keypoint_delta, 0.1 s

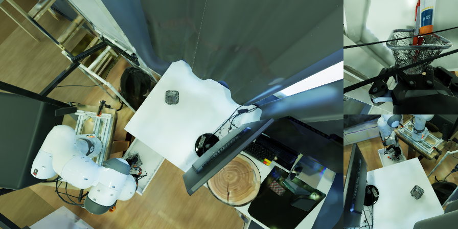R -325 1295 -149, 25 81 53, -88 42 -22, 75. Camera 1143, 0 99 16, 100 0 0

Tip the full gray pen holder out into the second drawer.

R503503476462491521533459547
